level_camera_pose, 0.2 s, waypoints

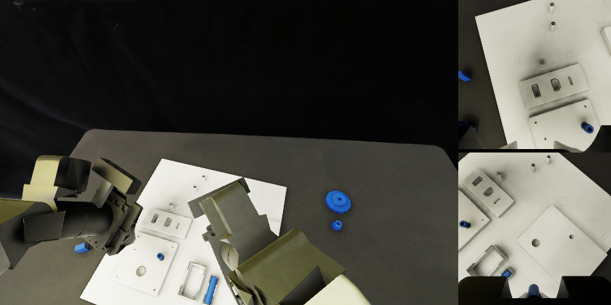R 4 466 107, -22 88 41, 89 1 46, 14. L -245 496 174, 25 88 41, 83 1 -55, 46. Camera 569, -2 78 63, 100 3 0
R501616277478588541589501546014 L439624294525588541583501445046

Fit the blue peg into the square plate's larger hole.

R492617277477589539586500551000 L432624298532587538576500435046
